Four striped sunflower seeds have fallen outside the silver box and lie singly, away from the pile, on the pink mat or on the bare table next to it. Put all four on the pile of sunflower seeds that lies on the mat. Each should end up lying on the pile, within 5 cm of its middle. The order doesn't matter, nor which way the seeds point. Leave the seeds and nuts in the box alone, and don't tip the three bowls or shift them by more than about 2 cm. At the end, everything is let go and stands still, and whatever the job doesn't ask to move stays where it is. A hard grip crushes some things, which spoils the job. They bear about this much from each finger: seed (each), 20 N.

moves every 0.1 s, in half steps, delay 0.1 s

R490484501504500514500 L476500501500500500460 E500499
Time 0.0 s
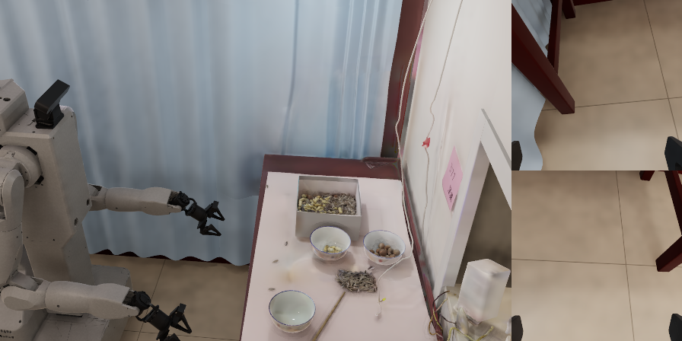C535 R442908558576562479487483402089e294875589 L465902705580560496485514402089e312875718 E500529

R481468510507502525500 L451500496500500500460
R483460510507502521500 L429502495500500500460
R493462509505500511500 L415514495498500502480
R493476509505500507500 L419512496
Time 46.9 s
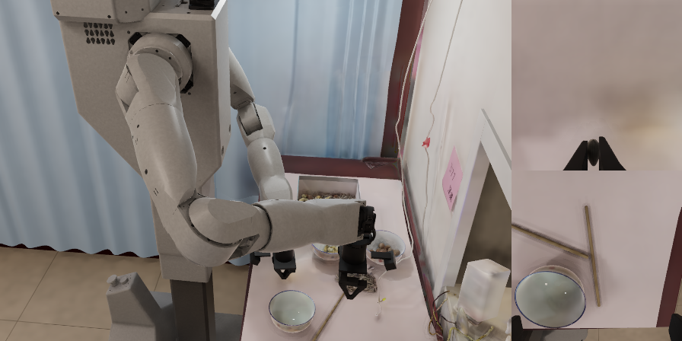C535 R561770492500600501487501401089e477679434 L523826555500600507496493600007e495742652 E500562

L522490499
L524490499
L520492498
L512494499
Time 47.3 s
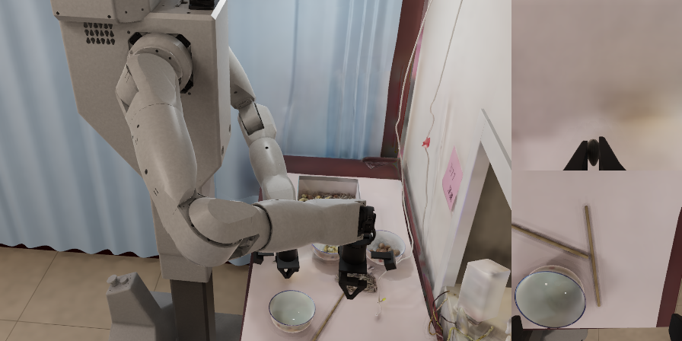C535 R561770492500600501487501401089e477679434 L526825555500600507496493600007e496742652 E500562

L506494497
L504494498
L504494498
L503494496
L504496498
L504496498
L502496498
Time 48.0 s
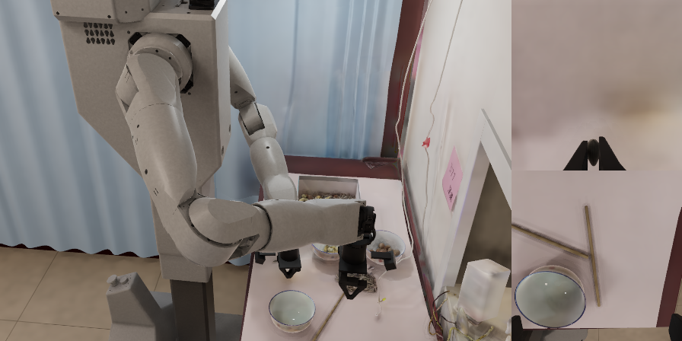C535 R561770492500600501487501401089e477679434 L527825555500600506496494600007e496742652 E500562

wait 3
L516496502
L531494506498498500500
L554492509498496500500
L564492514500494498500
L568492516500494498500
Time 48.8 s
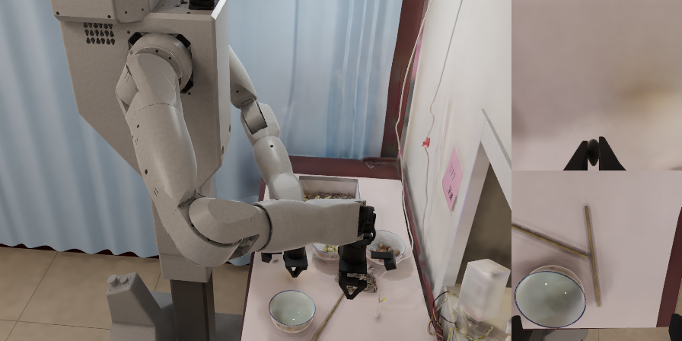C535 R561770492500600501487501401089e477679434 L533824555500600505494495600007e499741652 E500562

L566492514498494500500
L568492514
L570492515500494498500
L570490513500494498500
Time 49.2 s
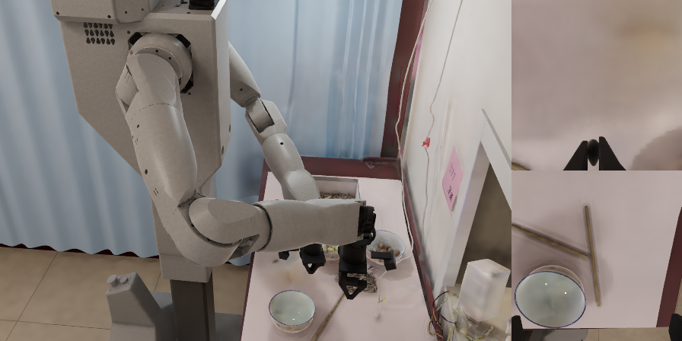C535 R561770492500600501487501401089e477679434 L548823558500600504490496599007e504738651 E500562

L568490512498494500500
L568492512
L570490511500494500500
L567490508498494498500
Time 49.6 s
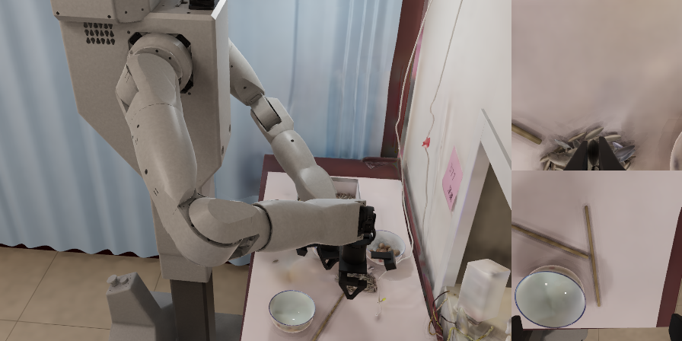C535 R561770492500600501487501401089e477679434 L560822562500600503487497599007e508736650 E500562

L567490506498494498500
L566492510
L568492510500496500500
L561498506498494500500
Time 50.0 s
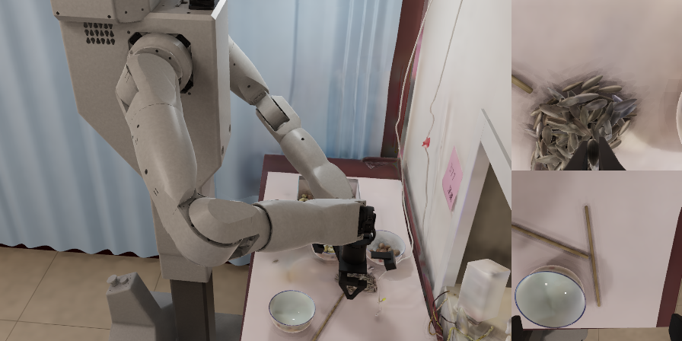C535 R561770492500600501487501401089e477679434 L573821564500600502483498599007e513733647 E500562

L553506505
L527508503
L514514500500498500500
L508522499
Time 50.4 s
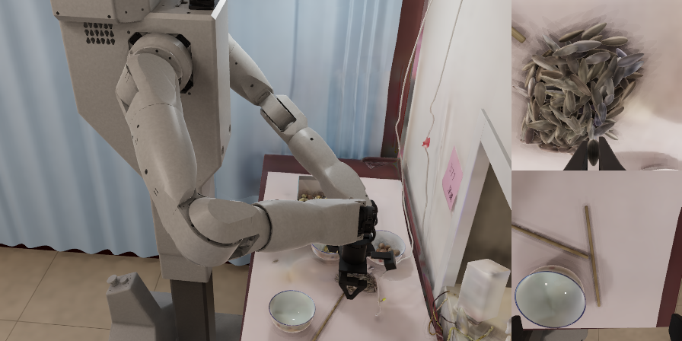C535 R561770492500600501487501401089e477679434 L582822565500600500480500598007e516731643 E500562

L504520500
L502518500500498500500
L502516498
L500514498
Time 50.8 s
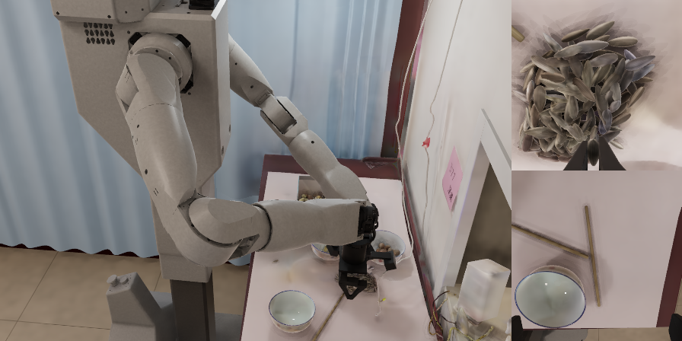C535 R561770492500600501487501401089e477679434 L583826565500600500479500598007e516731641 E500562

L498514500
L498516498
L498512500
L496512499
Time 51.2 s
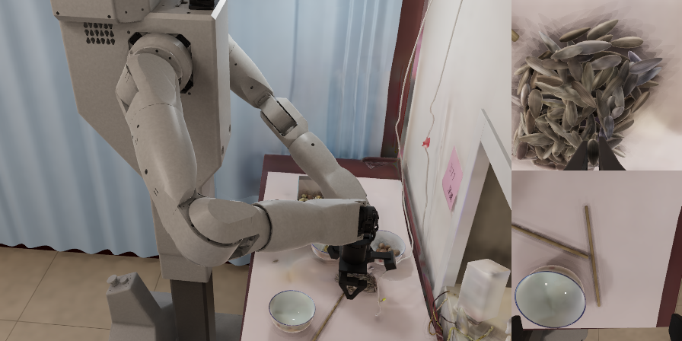C535 R561770492500600501487501401089e477679434 L583828565500600500478500598007e516731639 E500562

L498512498500500500500
L496508500
L496504499
hold
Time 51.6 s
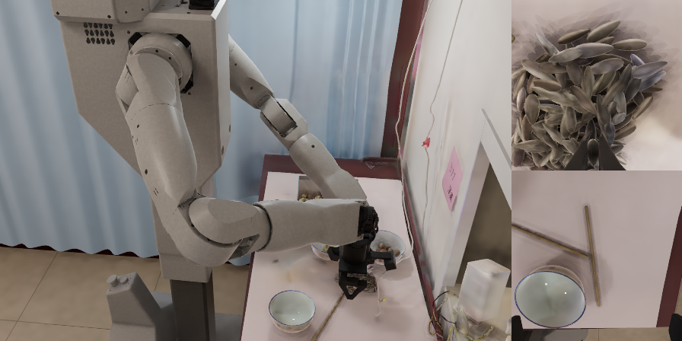C535 R561770492500600501487501401089e477679434 L583830565500600499478501598007e516731638 E500562

L496500499
hold
L496502500
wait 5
L500498500500500500528
L500498500500500500528
L500498500500500500518
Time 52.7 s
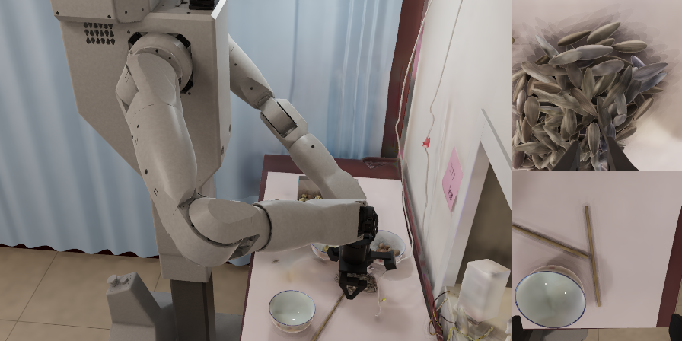C535 R561770492500600501487501401089e477679434 L583830565500600500478500598032e516731638 E500562

hold
hold
hold
hold
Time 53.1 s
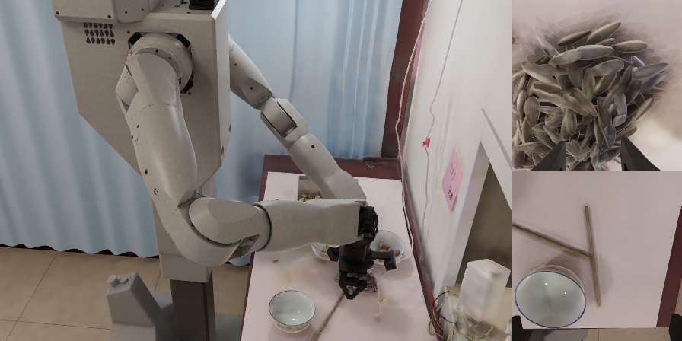C535 R561770492500600501487501401089e477679434 L583830565500600500478500598034e516731638 E500562

L500480500500494500500
L498464500500490500500
L494444501498486500500
L493438509500482502500
L479442525500480502500
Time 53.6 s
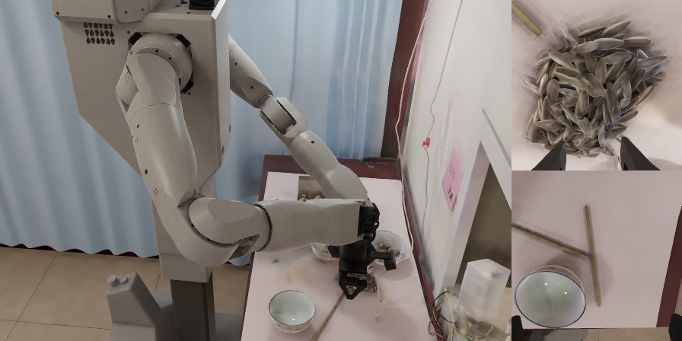C535 R561770492500600501487501401089e477679434 L583822563500600500472501596034e516731641 E500562

L463448529500480502500
L446466539500480502500
L439482544502480502500
L433494547502480502500
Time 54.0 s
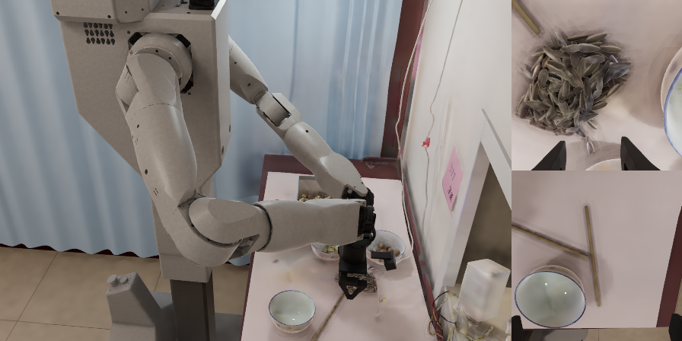C535 R561770492500600501487501401089e477679434 L577812568500600500459500591034e512733651 E500562

L431498547500480504500
L433500547500480504500
L436502548500480502500
L435502546500480502500
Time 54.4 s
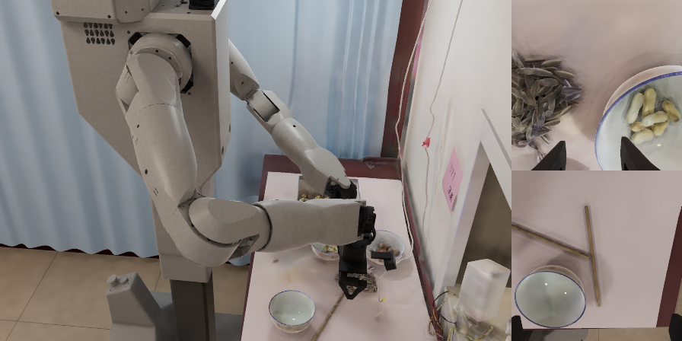C535 R561770492500600501487501401089e477679434 L565812576499600500447499585034e503735662 E500562

L433502547502480502500
L433502547502480502500
L435500546502480502500
L435500546502480502500
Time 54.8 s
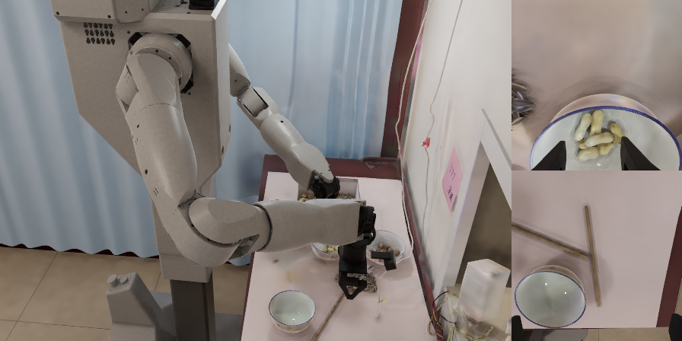C535 R561770492500600501487501401089e477679434 L553812583499600500435499576034e495737672 E500562

L436500548502480502500
L435502546500480502500
L435506546502480502500
L435518544502480504500
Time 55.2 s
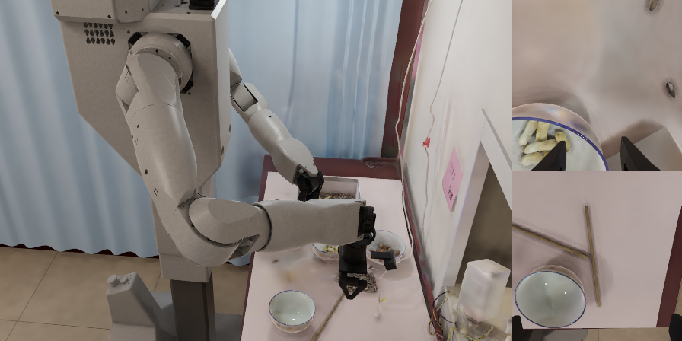C535 R561770492500600501487501401089e477679434 L541812591498600501425498566034e485737681 E500562

L438524540502480502500
L444536537500480502500
L446544535500480502500
L459548529502482504500
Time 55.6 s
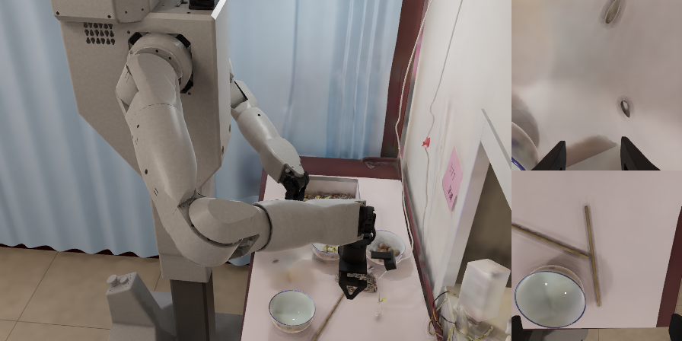C535 R561770492500600501487501401089e477679434 L531818598498600501417498556034e476736686 E500562

L469548524502484504500
L488530514502490502500
L495524507500492500500
L498524502500490500500
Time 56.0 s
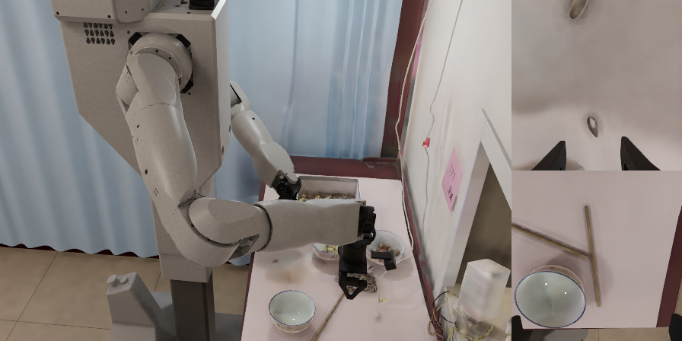C535 R561770492500600501487501401089e477679434 L526826603497600502413496549034e471737687 E500562

L498518500500492502500
L497516508500494502500
L501512510
L501510512500496502500
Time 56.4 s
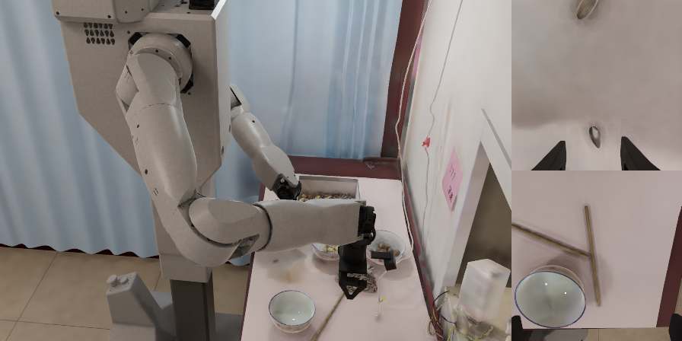C535 R561770492500600501487501401089e477679434 L527830603497600502410497544034e470738685 E500562

L501508512
L505508511
L503506510
L503506510
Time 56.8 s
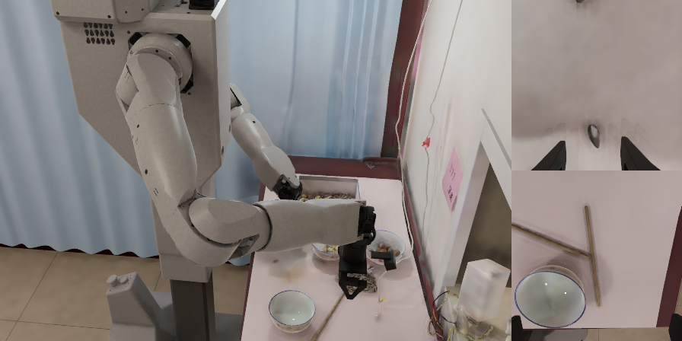C535 R561770492500600501487501401089e477679434 L528832605496600502410496544034e469738685 E500562

L503506510
L501504508
L501500506
hold
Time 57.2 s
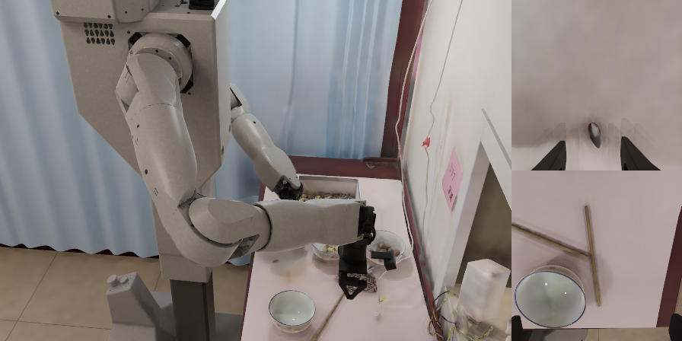C535 R561770492500600501487501401089e477679434 L528833606496600502410496544034e469738685 E500562

hold
L499504504
L497510504
L497508504
L498508502
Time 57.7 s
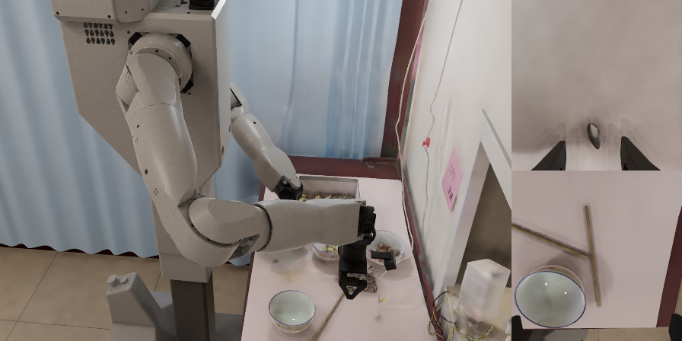C535 R561770492500600501487501401089e477679434 L528835607496600503410495543034e469738685 E500562

L500510500
L500508500
L500504500
L500502500
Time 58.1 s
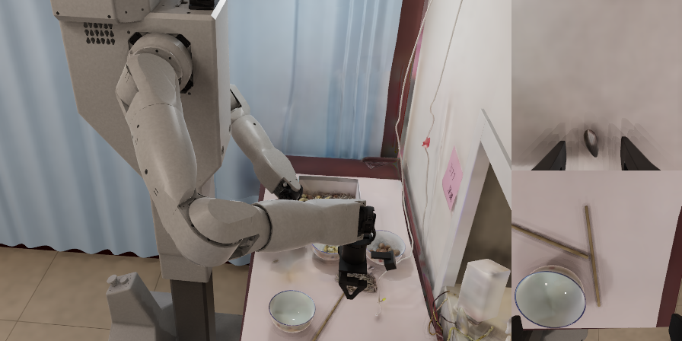C535 R561770492500600501487501401089e477679434 L528836608496600502410495543034e469739685 E500562

L500504502
L500504502
L500504502
L500504502
